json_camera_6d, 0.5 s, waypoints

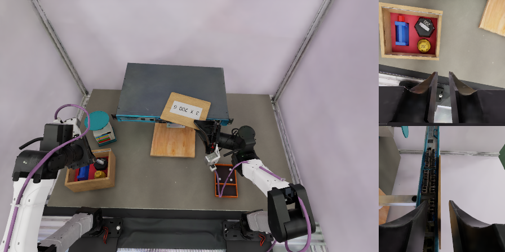R 27 1 809, -98 -21 5, 7 -51 -86, 35. L -353 117 750, -3 -2 100, 96 -29 3, 19. Camera 964, 3 -57 -82
{"right": {"position": [0.027, 0.001, 0.809], "rotation": [-0.209, 0.833, -0.512, 0.067, -0.510, -0.858], "gripper": 0.035}, "left": {"position": [-0.353, 0.117, 0.750], "rotation": [-0.290, -0.957, -0.030, 0.956, -0.291, 0.027], "gripper": 0.019}}

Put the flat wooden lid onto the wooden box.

{"right": {"position": [0.027, 0.001, 0.808], "rotation": [-0.210, 0.838, -0.504, 0.067, -0.502, -0.862], "gripper": 0.000}, "left": {"position": [-0.353, 0.117, 0.750], "rotation": [-0.290, -0.957, -0.031, 0.956, -0.291, 0.026], "gripper": 0.018}}
